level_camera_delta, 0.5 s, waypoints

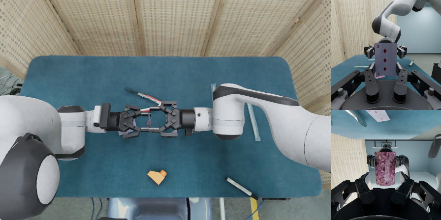R -38 673 234, -100 0 0, 0 0 -100, 72. L -59 704 233, 100 1 0, 0 0 -100, 49. Camera 856, 2 93 37, 100 -2 0

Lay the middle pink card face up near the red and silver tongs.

R557522506506496475501 L487517506495495528499
